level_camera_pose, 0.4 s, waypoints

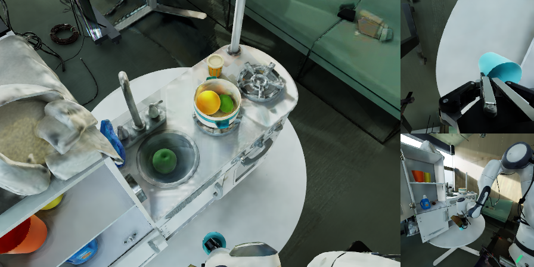R 72 1026 102, 9 96 28, -68 -15 72, 4. Camera 1177, 0 89 46, 100 0 0
R518757276509596528432485572004

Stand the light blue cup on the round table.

R518774275507596527434484573000
